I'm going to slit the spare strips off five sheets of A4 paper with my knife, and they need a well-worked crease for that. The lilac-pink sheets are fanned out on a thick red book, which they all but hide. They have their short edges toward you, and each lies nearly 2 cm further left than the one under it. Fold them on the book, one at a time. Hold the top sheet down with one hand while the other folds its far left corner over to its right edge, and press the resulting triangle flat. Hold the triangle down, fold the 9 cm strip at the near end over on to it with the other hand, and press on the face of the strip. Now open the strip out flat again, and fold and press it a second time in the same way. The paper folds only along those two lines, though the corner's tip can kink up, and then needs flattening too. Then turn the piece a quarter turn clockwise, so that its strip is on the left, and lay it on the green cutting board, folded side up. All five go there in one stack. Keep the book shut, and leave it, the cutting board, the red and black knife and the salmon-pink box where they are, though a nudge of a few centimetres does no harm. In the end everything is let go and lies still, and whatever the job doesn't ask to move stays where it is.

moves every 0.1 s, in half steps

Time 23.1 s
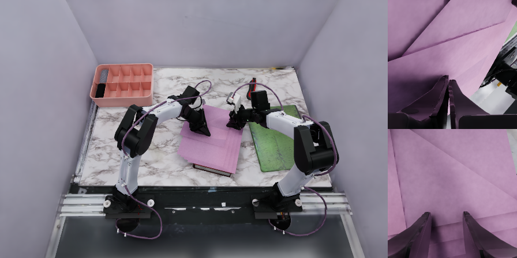C560 R539716388428560535546504589031 L518718371568573496573432504000

R508542485487502490500 L471542521502488518500
R508544485487502490500 L468548518502488520500
R508542485487502490500 L466552516501488522500
R508544485487502490500 L462558516499486524500
R508544485487502490500 L460562513499486526500
R508542485487502490500 L458568513499486528500
R508542485487502490500 L456568513499486528500
R508542485487502490500 L456568513499486528500
R508542485487502490500 L458568513499486528500
R508542485487502490500 L458568513499486528500
R508542485487502490500 L456568513499486528500
R508542485487502490500 L458568513499486528500
R508542485487502490500 L458568513499486528500
R508542485487502490500 L456568513499486528500
R508542485487502490500 L458566513499486528500
R508542485487502490500 L479530508500494514500
R508542485487502490500 L500494502500500500500
R508542485487502490500 L500476502
R508542485487502490500 L498460504
R508542485487502490500 L472462519503498490500
R508542485487502490500 L444468534507496479500
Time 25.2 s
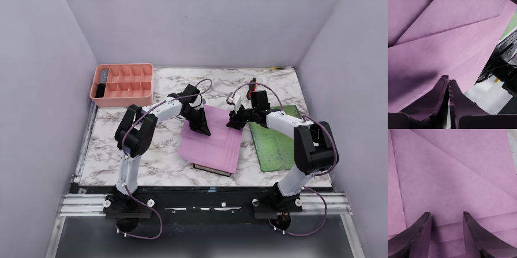C560 R539716388428560535546504589031 L517716371569572493572431505000

R508542485487502490500 L425476540509496473500
R508542485487502490500 L408478546512494467500
R508542485487502490500 L414470544517498462500
R508542485487502490500 L427462540521502460500
R508544485487502490500 L427460540523502458500
